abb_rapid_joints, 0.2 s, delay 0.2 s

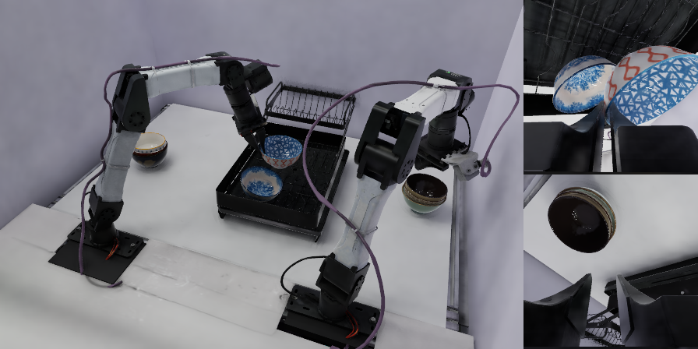R joints -23 108 108 -80 4 106, 378 -438 200, 14 -13 -98, -77 61 -19, 29. L joints -39 115 114 -70 7 -71, 311 -14 186, 17 -29 -94, 48 -81 33, 5. Camera -584 -359 820, 75 29 -60, 36 -93 0
T_ROB_R: MoveAbsJ [-22.8,108.2,108.2,-80.1,4.0,105.9], vmax, fine, tool0;
T_ROB_R: g_MoveTo 29.2;
T_ROB_L: MoveAbsJ [-39.0,115.4,113.7,-70.4,6.6,-71.1], vmax, fine, tool0;
T_ROB_L: g_MoveTo 5.5;

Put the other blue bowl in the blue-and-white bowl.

T_ROB_R: g_MoveTo 30.4;
T_ROB_L: MoveAbsJ [-40.7,106.6,101.6,-65.8,6.1,-73.3], vmax, fine, tool0;
T_ROB_L: g_MoveTo 0.0;
